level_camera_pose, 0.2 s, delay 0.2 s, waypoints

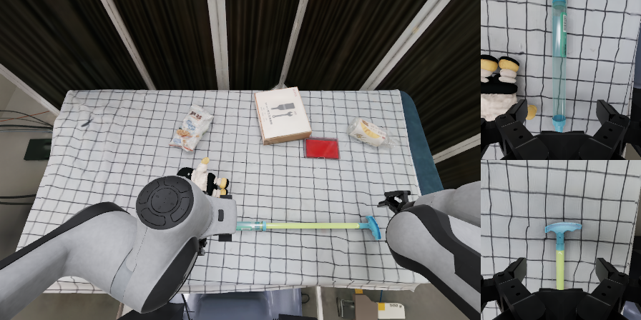R 395 599 53, 0 100 0, 0 0 -100, 85. L -89 598 50, 0 100 0, 0 0 -100, 85. Camera 724, 1 93 36, 100 -1 0
R599650263500600500500500400085 L478649263500600500500500400085

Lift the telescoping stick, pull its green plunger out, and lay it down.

done
